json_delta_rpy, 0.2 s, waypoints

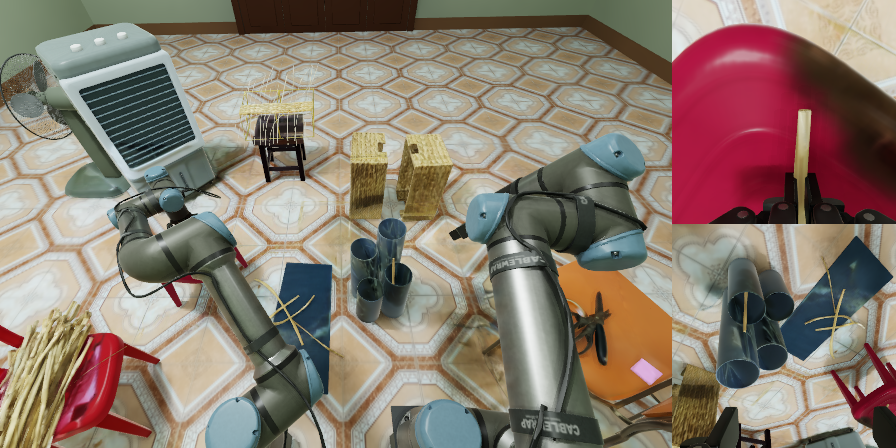R 370 -290 766, 26 38 -89, -60 78 16, 87. L 720 634 319, -7 -5 -100, 47 -88 1, 8. Camera -79 -6 1315, 65 2 -76, 1 -100 -2

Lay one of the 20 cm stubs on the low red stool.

{"right": {"position": {"x": 0.0, "y": 0.0, "z": -0.2}, "rotation": {"roll": -0.1, "pitch": 0.0, "yaw": 0.0}, "grip": 1.00}, "left": {"position": {"x": -0.8, "y": 0.2, "z": -4.0}, "rotation": {"roll": 0.0, "pitch": 0.1, "yaw": 0.0}, "grip": 0.27}}
